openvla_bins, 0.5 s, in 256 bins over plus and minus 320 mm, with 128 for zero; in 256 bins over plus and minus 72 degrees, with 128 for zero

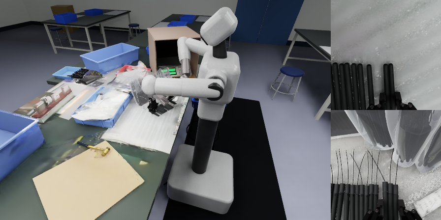R 39 -83 1405, -39 45 80, 71 -40 58, 24. L -89 15 1309, 3 82 58, -67 44 -60, 16. Camera 818, 0 -80 -61

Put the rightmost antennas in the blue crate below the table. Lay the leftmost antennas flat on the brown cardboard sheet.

114 120 126 124 72 117 0 122 127 109 128 120 122 0
